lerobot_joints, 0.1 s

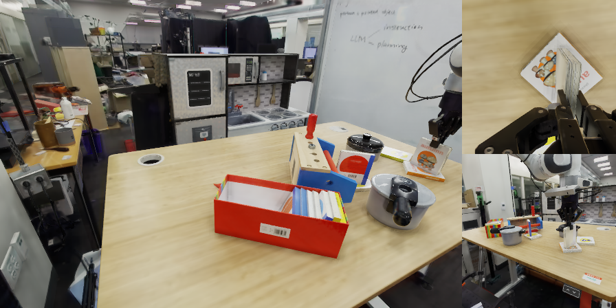R joints -13 7 -18 -122 3 129 -21, 480 -288 111, 0 0 -100, 23 97 0, 13. Camera 249 639 392, 77 -46 -45, -51 -86 2
{"j1.pos": -13.0, "j2.pos": 6.7, "j3.pos": -18.4, "j4.pos": -122.1, "j5.pos": 3.3, "j6.pos": 129.4, "j7.pos": -21.3, "grip.pos": 15}

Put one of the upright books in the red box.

{"j1.pos": -13.1, "j2.pos": 6.5, "j3.pos": -18.4, "j4.pos": -121.0, "j5.pos": 3.1, "j6.pos": 127.7, "j7.pos": -21.3, "grip.pos": 0}
